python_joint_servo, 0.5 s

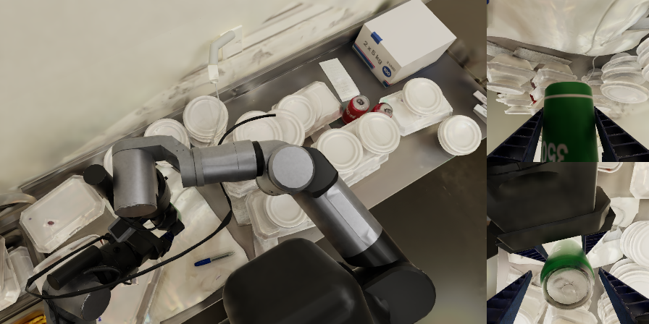R joints -117 -17 69 -59 -104 93 -122, 364 113 260, -4 14 -99, 97 23 -1, 93. L joints -18 44 6 -127 81 82 -64, 364 118 201, 31 -66 -69, 90 43 -1, 66. Camera 140 10 1059, 29 -16 -94, -49 -87 0
right.servo_j([-2.037, -0.295, 1.198, -1.037, -1.818, 1.619, -2.123])
right.gripper.move(0.093)
left.servo_j([-0.318, 0.774, 0.100, -2.209, 1.405, 1.434, -1.121])
left.gripper.move(0.066)

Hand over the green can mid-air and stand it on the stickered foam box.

right.servo_j([-2.127, -0.296, 1.154, -0.932, -1.859, 1.707, -2.171])
right.gripper.move(0.094)
left.gripper.move(0.054)
